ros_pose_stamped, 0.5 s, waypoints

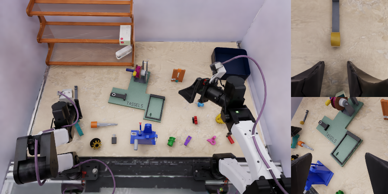R 287 -176 230, 70 64 -31, 45 -74 -50, 90. L 293 353 27, 84 12 -52, 14 -99 1, 40. Camera -154 12 966, 48 -1 -88, 0 -100 1
right_pose: {position: {x: 0.2870, y: -0.1756, z: 0.2296}, orientation: {x: -0.807, y: -0.073, z: -0.468, w: 0.352}}
right_gripper: {position: 0.0896}
left_pose: {position: {x: 0.2933, y: 0.3525, z: 0.0269}, orientation: {x: -0.870, y: -0.063, z: -0.488, w: 0.031}}
left_gripper: {position: 0.0396}

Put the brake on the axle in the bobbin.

right_pose: {position: {x: 0.2862, y: -0.1746, z: 0.2300}, orientation: {x: -0.806, y: -0.077, z: -0.468, w: 0.354}}
left_pose: {position: {x: 0.3299, y: 0.3594, z: 0.0319}, orientation: {x: -0.853, y: -0.064, z: -0.517, w: 0.037}}
